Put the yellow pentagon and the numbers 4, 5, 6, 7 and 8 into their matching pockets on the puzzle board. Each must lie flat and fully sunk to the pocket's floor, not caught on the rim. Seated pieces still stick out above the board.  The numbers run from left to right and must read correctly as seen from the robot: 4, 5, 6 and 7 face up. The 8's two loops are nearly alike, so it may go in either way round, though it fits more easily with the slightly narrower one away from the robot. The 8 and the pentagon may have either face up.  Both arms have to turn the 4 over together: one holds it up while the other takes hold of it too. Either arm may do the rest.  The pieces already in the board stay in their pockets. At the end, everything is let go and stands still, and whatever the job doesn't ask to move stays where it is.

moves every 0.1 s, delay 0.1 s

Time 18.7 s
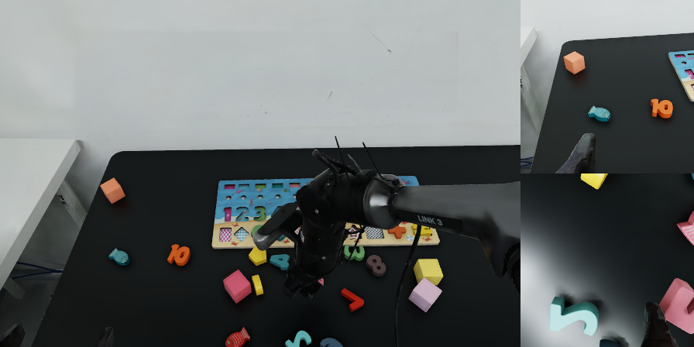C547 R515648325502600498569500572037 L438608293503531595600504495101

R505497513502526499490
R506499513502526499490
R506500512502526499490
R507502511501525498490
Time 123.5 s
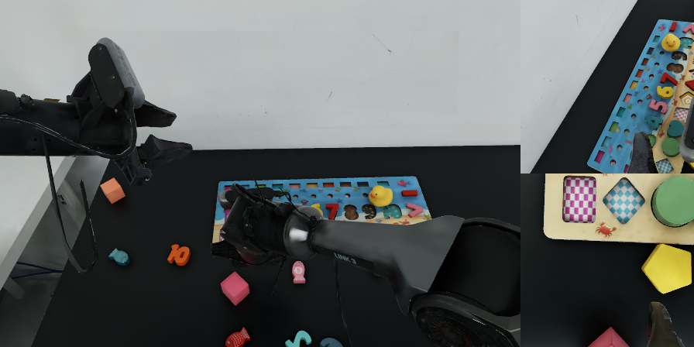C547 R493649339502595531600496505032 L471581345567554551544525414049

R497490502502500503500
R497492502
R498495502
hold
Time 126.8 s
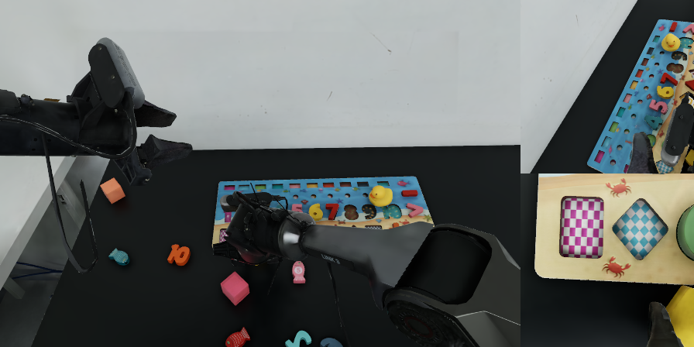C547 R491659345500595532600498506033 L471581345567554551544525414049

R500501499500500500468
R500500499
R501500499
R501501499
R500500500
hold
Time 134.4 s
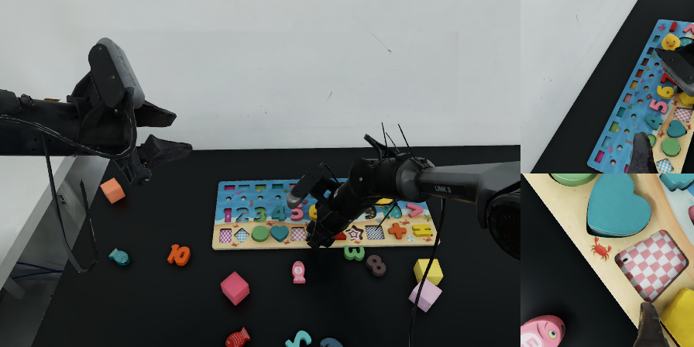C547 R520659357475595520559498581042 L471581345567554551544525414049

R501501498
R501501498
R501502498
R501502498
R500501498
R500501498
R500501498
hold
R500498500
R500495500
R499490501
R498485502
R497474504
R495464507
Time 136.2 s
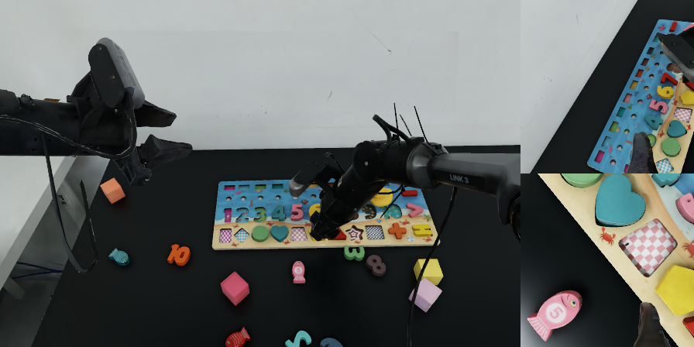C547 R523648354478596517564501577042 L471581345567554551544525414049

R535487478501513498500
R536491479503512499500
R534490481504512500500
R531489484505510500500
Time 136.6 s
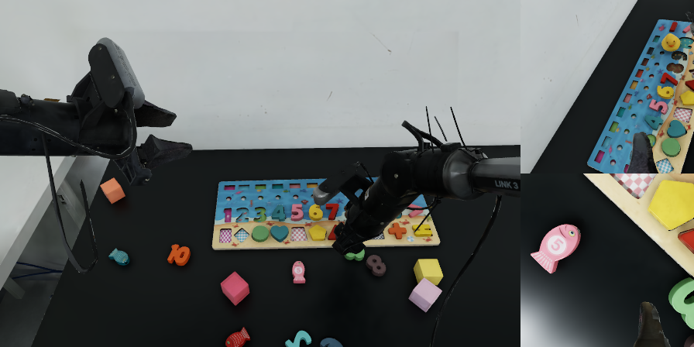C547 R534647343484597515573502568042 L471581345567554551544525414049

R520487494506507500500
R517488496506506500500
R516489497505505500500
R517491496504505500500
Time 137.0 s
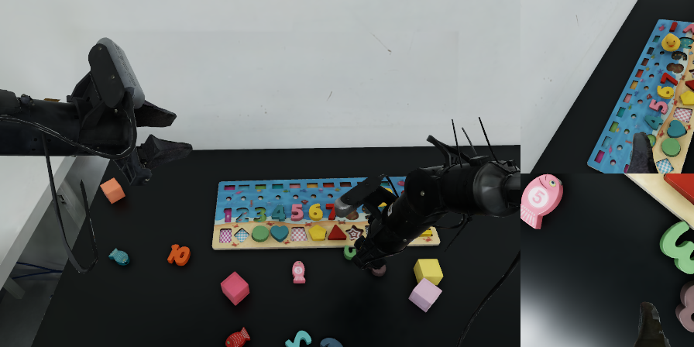C547 R542647337486598516578501562042 L471581345567554551544525414049

R515491497504505500500
R512490500505505501500
R510489502505504501500
R508489503505503501500
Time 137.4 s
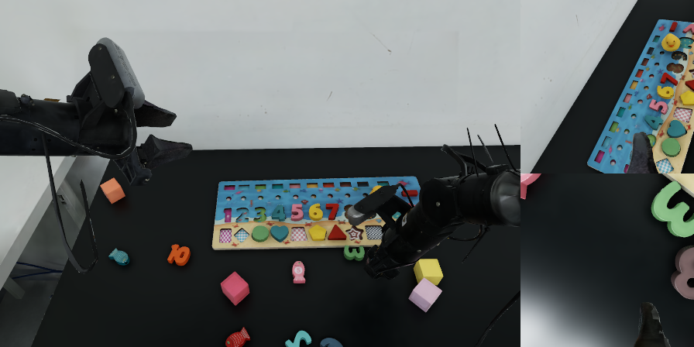C547 R546648333488598515581501559042 L471581345567554551544525414049

R507489503505503501500
R507489503505503501500
R507489504505503501500
R505489505505503501500
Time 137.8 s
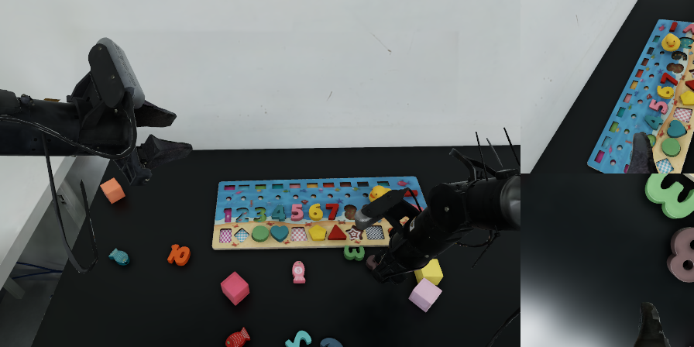C547 R549649331489598514582501557042 L471581345567554551544525414049

R503489507505502501500
R501488508505502501500
R501488509506501501500
R500488509506501501500
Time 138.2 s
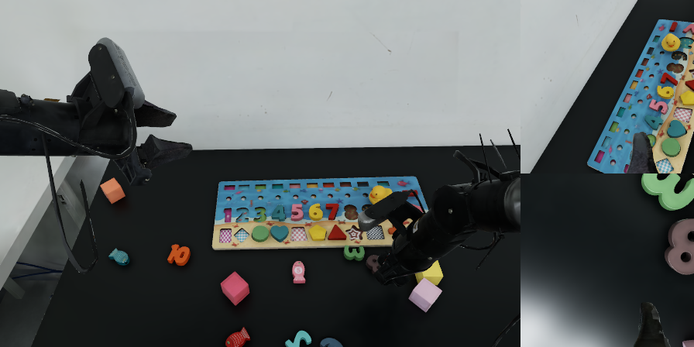C547 R550649331489598514583501556042 L471581345567554551544525414049

R500488509506501501500
R500490507504501501500
R501494504
R501498502
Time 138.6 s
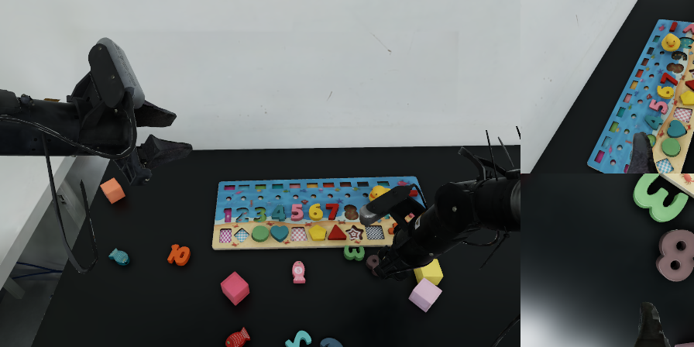C547 R550646332488598518583500556042 L471581345567554551544525414049

hold
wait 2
R498511503
R497519505
R496525506
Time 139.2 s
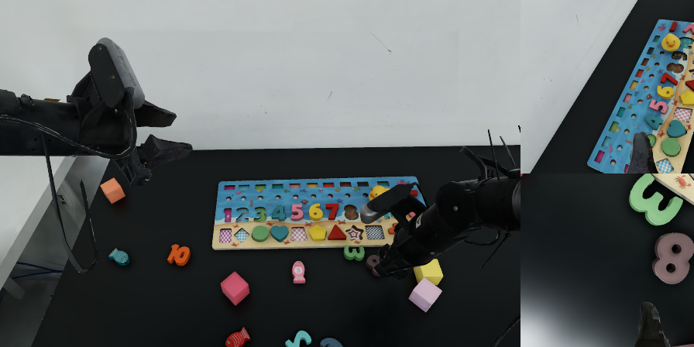C547 R550647333489598519583499555042 L471581345567554551544525414049

R496524505
R495520505499500500500
R495515505
R494512505
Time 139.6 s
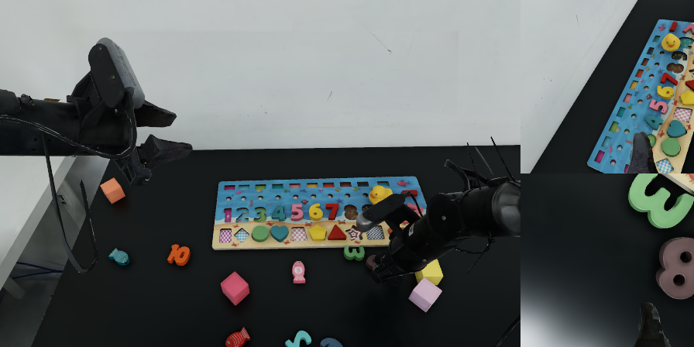C547 R550654334489598518583499555042 L471581345567554551544525414049

R493510505
R493510504
R493510504
R493509504
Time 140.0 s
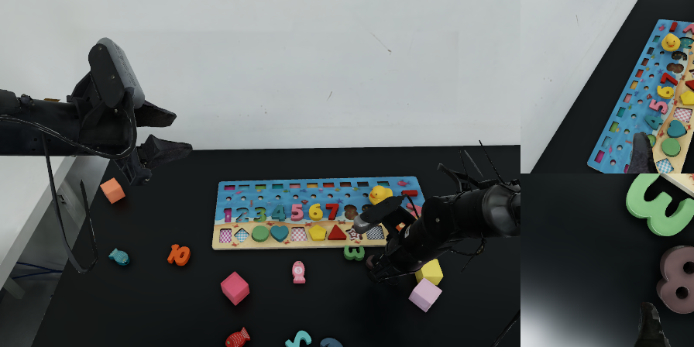C547 R550657335490598518584499555042 L471581345567554551544525414049

R493508504501499501500
R493506503
R494504502
R495503500
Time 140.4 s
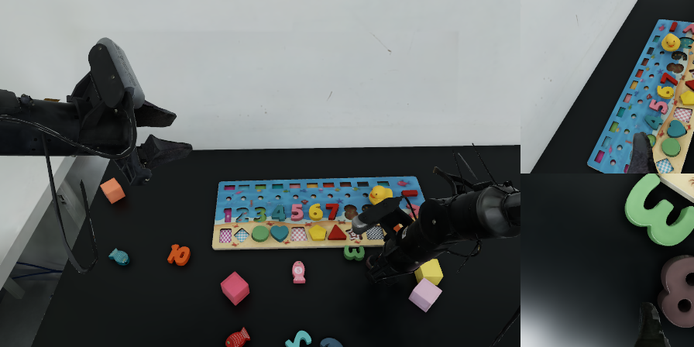C547 R549659337489598519584498555042 L471581345567554551544525414049

R495503500
R495503500
R495503500
R496502500
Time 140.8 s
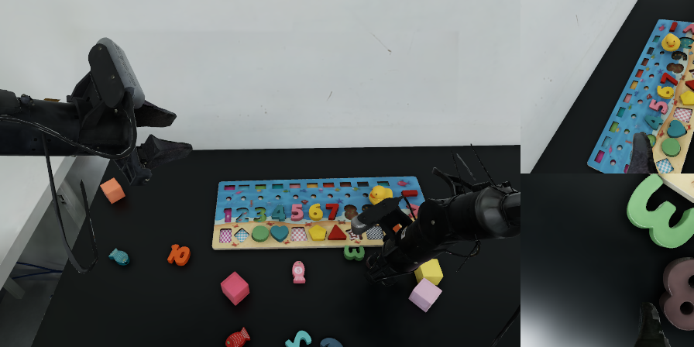C547 R549659336489598519584499555042 L471581345567554551544525414049

R497501500
hold
hold
hold
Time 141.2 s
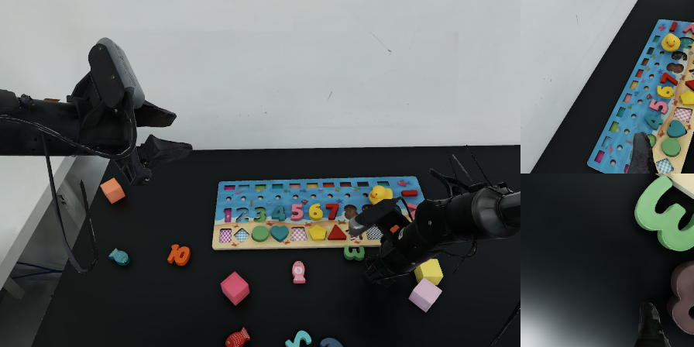C547 R548659336489598519583499555042 L471581345567554551544525414049

hold
R500500500500500500460
R500500500500500500460
R501500500500500500473
R500500500500500500475
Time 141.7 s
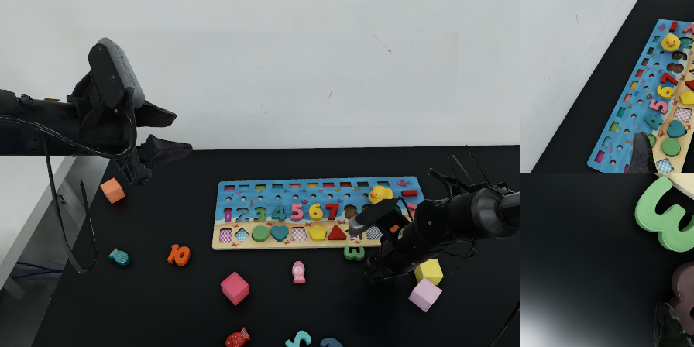C547 R548659336489598519583499555025 L471581345567554551544525414049

R500500500500501500475
R501500500500501500475
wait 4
R500490500
R499480501
R498471502
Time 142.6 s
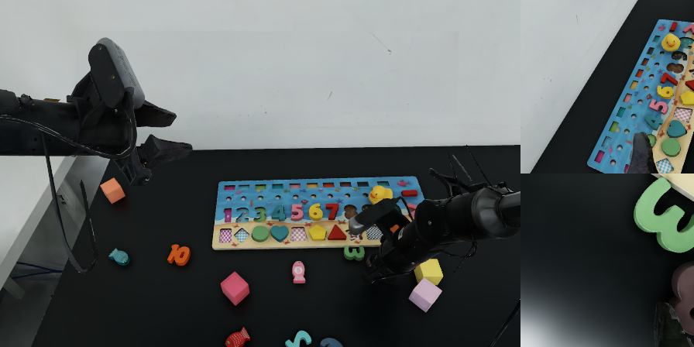C547 R548659336489598519584499554025 L471581345567554551544525414049

R498466503
R495466513498503500490
R493466523497508500490
R491476533497511499490
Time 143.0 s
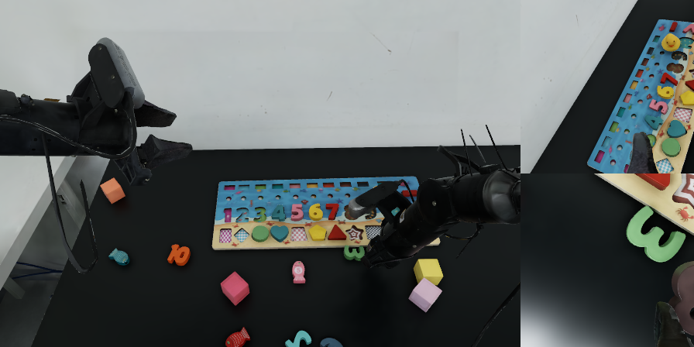C547 R546649340488597519585500552025 L471581345567554551544525414049

R491487537496512499490
R492498535495511498490
R493508533496511498490
R494513531497510498490
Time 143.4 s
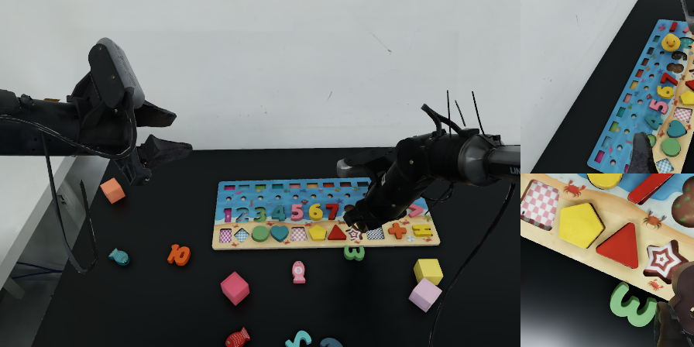C547 R543645353491598519592501540025 L471581345567554551544525414049

R495515527498509498490
R496514521499507498490
R497510515499506498490
R499509510500505499490
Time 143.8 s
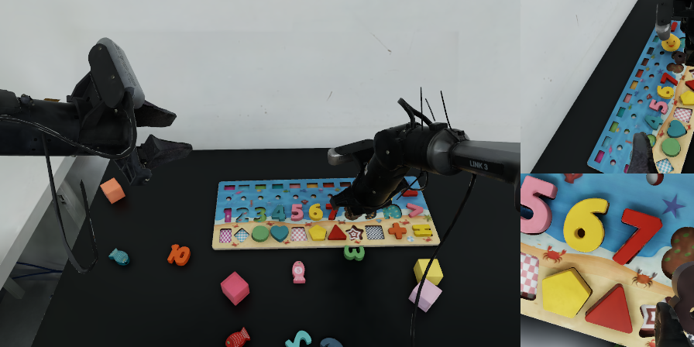C547 R540650363494598519595500530025 L471581345567554551544525414049

R500509507500505499490
R501510504501505499490
R500508505502504499490
R500507506502503499490
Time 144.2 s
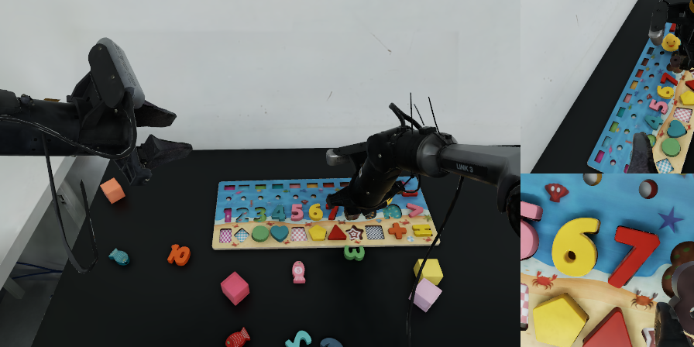C547 R540653365495598519597500524025 L471581345567554551544525414049

R500507505502503499490
R500507506502503499490
R500504505502503499490
R500502504
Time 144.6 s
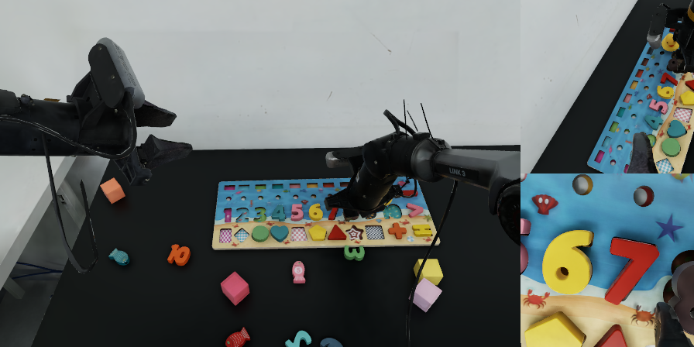C547 R540656366497598520598499520025 L471581345567554551544525414049

R500499503
R500498503
R500498502
R500498502
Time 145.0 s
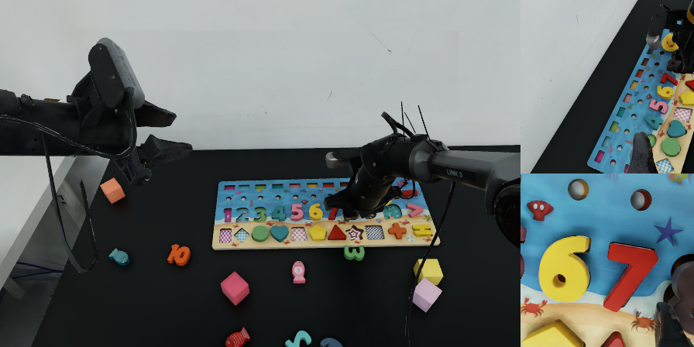C547 R540657366497598521598499518025 L471581345567554551544525414049

R500498502
R500498501
hold
hold
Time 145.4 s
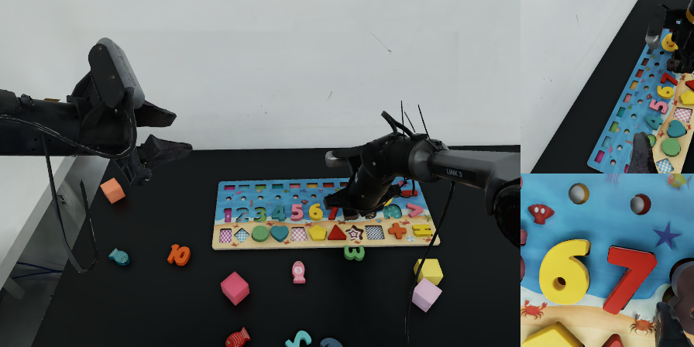C547 R540656367498598521598498519025 L471581345567554551544525414049

hold
R500501499
R500502499
R500503499
R500504498
R501505497
R501506497
R501506496
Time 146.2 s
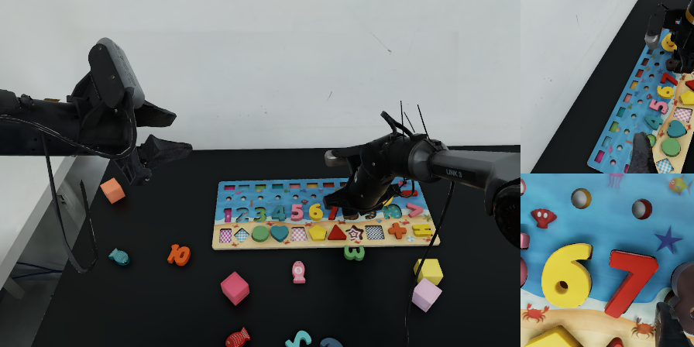C547 R540656367497597523598498519025 L471581345567554551544525414049

R502506496
R502506495
R502506495
R502506495
R501504497
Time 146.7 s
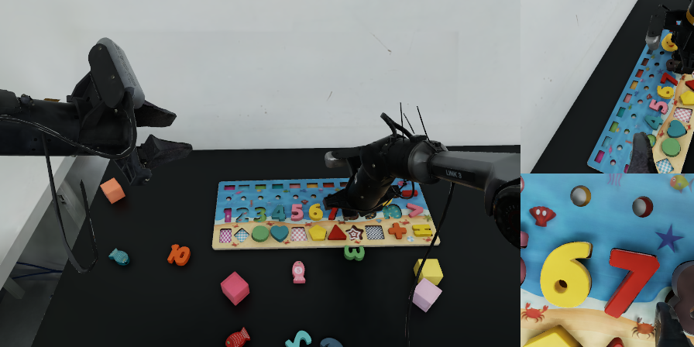C547 R540657367497597522598498519025 L471581345567554551544525414049

R501502498
hold
hold
hold
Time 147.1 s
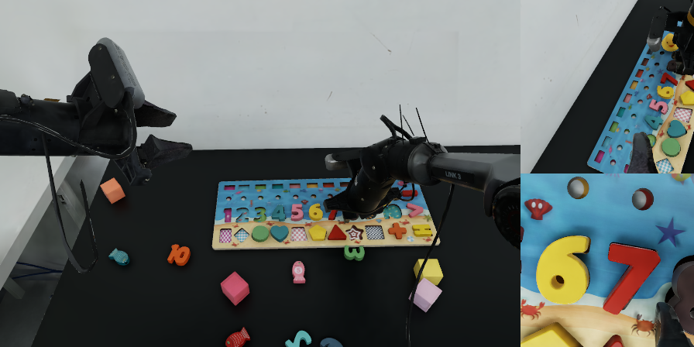C547 R540658366498598522598498519025 L471581345567554551544525414049

hold
R500500501
hold
R500501501
R500502501
R500504501
R500505501
R500505501
R500505501
R500505501
R500505500
R500502500
hold
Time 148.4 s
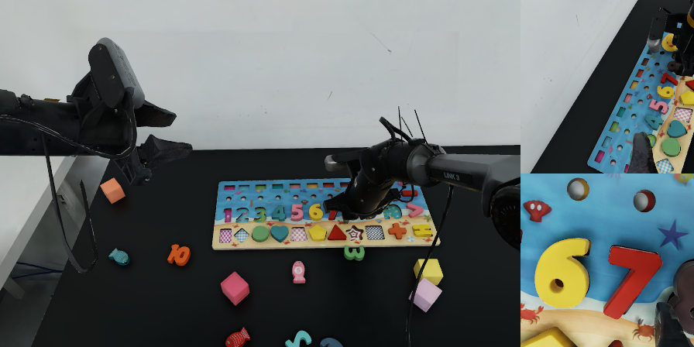C547 R540659366498598522598498519025 L471581345567554551544525414049

R500501500499500500514
R500501500499500500510
R500501500499500500508
R500501498
R500501498
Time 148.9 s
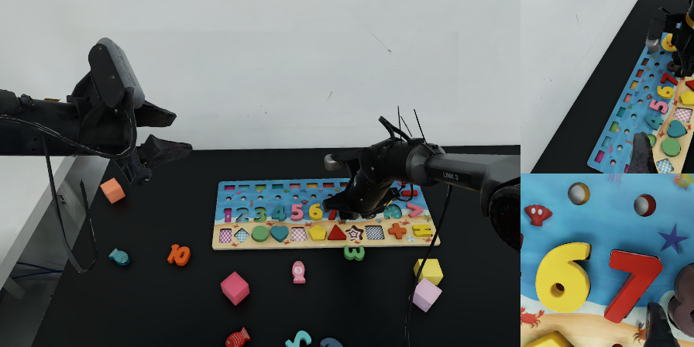C547 R540659367497597522598498519035 L471581345567554551544525414049

R500501498
R500501498
R500501498
R500501498
hold
R500498500
R500495500
R500490501
R499485502
R497472506
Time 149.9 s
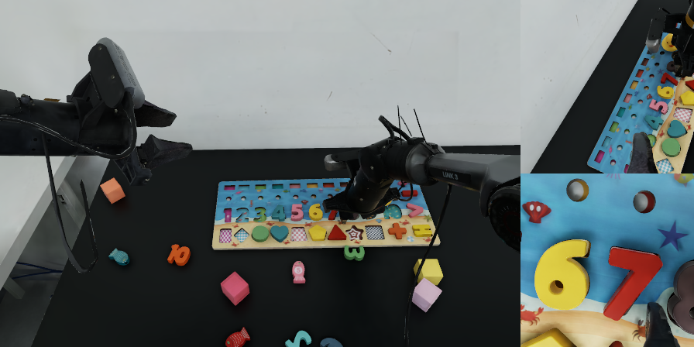C547 R540659366498598520598498519035 L471581345567554551544525414049

R494458511504499502500
R501443507506501503500
R510433501508504503500
R520448489507505503500
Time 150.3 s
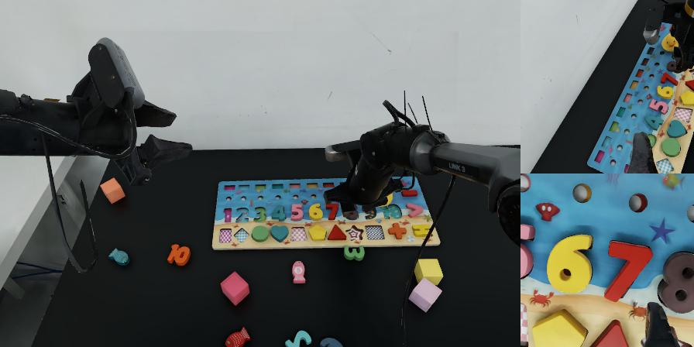C547 R540650366498598519598498518035 L471581345567554551544525414049

R530470480504506502500
R533486477503506501500
R524490486504505501500
R519487491505504502500
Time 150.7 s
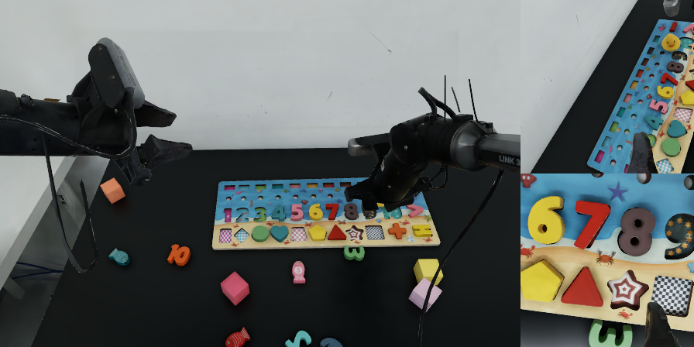C547 R549643358499598519599498514035 L471581345567554551544525414049

R517486494506504502500
R517486494505503502500
R515486495505503502500
R512486497505503501500
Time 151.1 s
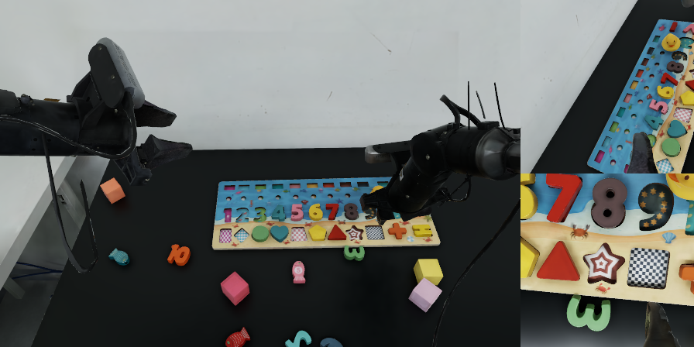C547 R554642353499598520599499510035 L471581345567554551544525414049

R510487499505502501500
R508488501505502501500
R509488501505502502500
R508488501505502502500
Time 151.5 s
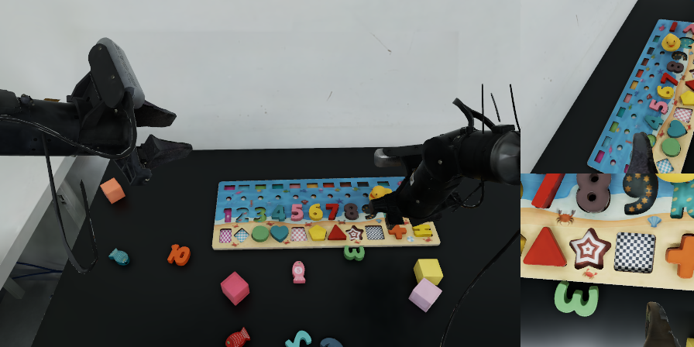C547 R557642350500598519600499509035 L471581345567554551544525414049

R508488501505502501500
R506488503505501501500
R504488505505501501500
R503488507505501501500
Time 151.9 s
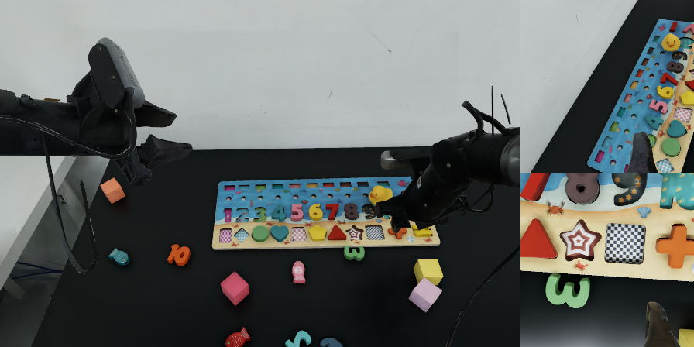C547 R559641348500598519600499507035 L471581345567554551544525414049

R502489507505501501500
R501489507505500501500
R501489507505500501500
R501491506504500501500
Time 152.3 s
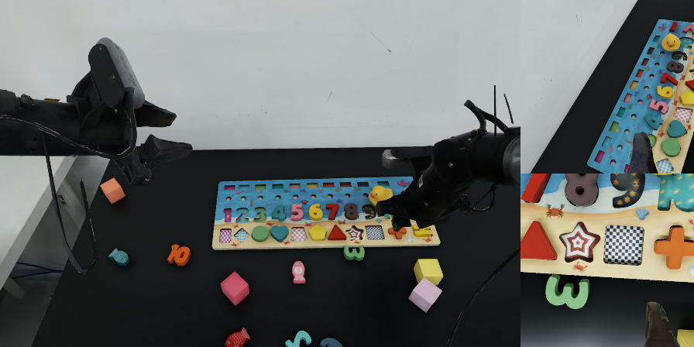C547 R559640349499598521600499507035 L471581345567554551544525414049

R501495503
R501498501
hold
hold
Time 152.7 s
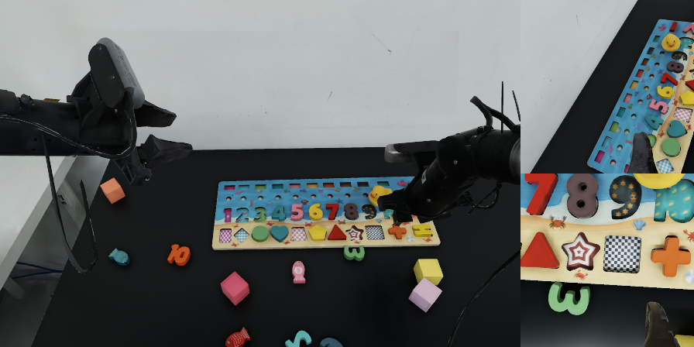C547 R559638350499597524600500507035 L471581345567554551544525414049

hold
hold
hold
hold
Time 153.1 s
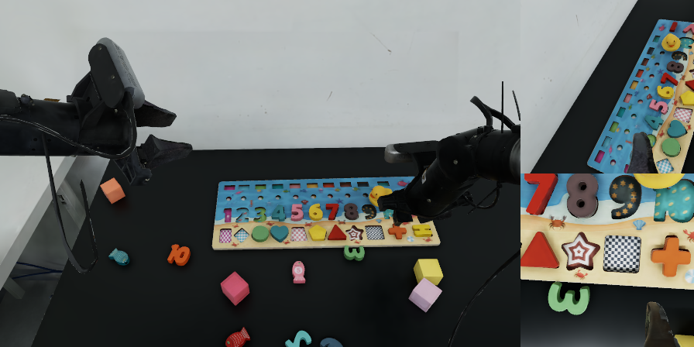C547 R559638350499597524600500507035 L471581345567554551544525414049

hold
hold
hold
hold
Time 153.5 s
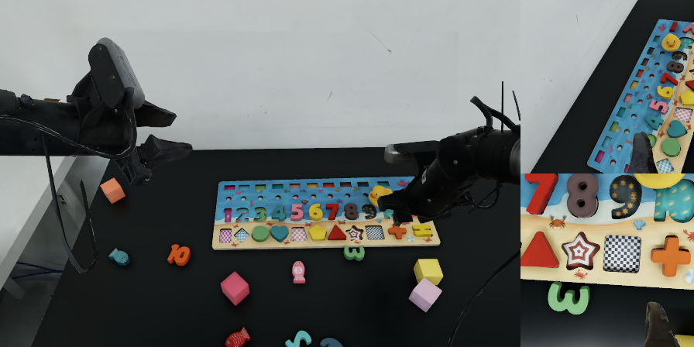C547 R559638350499597524600500507035 L471581345567554551544525414049

hold
hold
hold
hold
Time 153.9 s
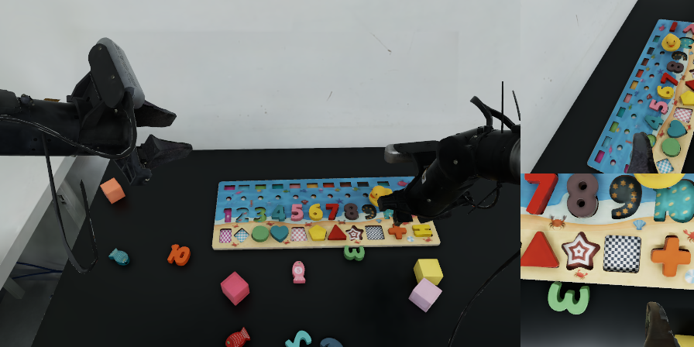C547 R559638350499597524600500507035 L471581345567554551544525414049

done
